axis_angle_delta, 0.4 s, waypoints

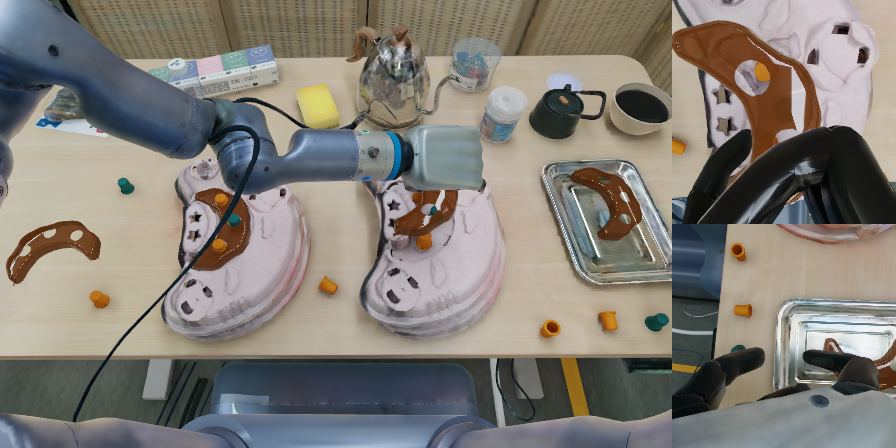R 329 -480 189, -8 43 -90, 99 10 -4, 31, tips 2 97 115, -10 123 141, -19 80 94, -33 81 77, -49 81 65. L 388 -137 174, 10 -8 -99, -1 -100 8, 47, tips 16 91 119, 36 129 140, 34 77 90, 45 78 69, 61 79 61. Camera 4 4 700, 52 1 -86, 1 -100 -1

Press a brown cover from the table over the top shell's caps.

right position: 0.0 0.0 0.0; rotation: -0.66 0.02 -0.75 0.1; gripper: 3.6; thumb: 0.0 0.0 -0.1; index: 0.0 -0.1 0.0
left position: -0.2 -0.4 -3.5; rotation: 0.23 -0.54 -0.81 0.9; gripper: 0.0; thumb: 0.0 0.0 0.0; index: 0.0 0.0 0.0
